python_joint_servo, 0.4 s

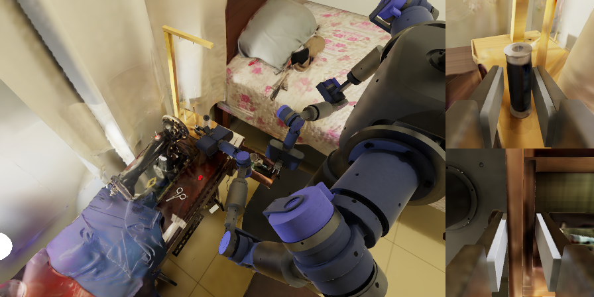R joints 112 -93 -134 -90 19 97 -26, 175 -7 102, 0 17 -99, 100 0 0, 20. L joints 65 88 -27 -67 54 54 -95, 588 47 206, 92 -25 -30, -25 -97 1, 21. Camera 124 574 1071, 29 -48 -83, -85 -53 1
right.servo_j([1.960, -1.632, -2.342, -1.565, 0.331, 1.692, -0.457])
right.gripper.move(0.020)
left.servo_j([1.136, 1.528, -0.475, -1.169, 0.937, 0.934, -1.656])
left.gripper.move(0.021)

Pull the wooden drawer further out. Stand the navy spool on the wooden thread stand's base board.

right.gripper.move(0.012)
left.servo_j([1.112, 1.535, -0.469, -1.095, 0.952, 0.891, -1.713])
left.gripper.move(0.010)
